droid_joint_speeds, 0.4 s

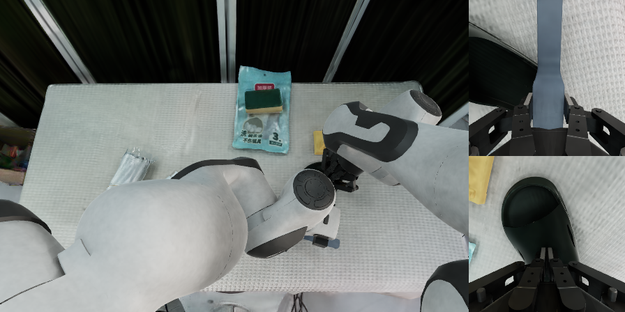R joints 7 18 -9 -131 30 135 -9, 477 -216 73, -17 31 -94, -87 -49 0, 1. L joints -20 20 -24 -136 18 153 1, 352 -109 60, 0 0 -100, -97 23 0, 36. Camera 195 16 882, 38 1 -92, 6 -100 2

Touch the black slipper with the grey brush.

[0.00, 0.00, 0.00, 0.00, 0.00, 0.00, 0.00, 1.00, -0.04, 0.07, 0.05, 0.02, 0.06, 0.06, -0.04, 1.00]
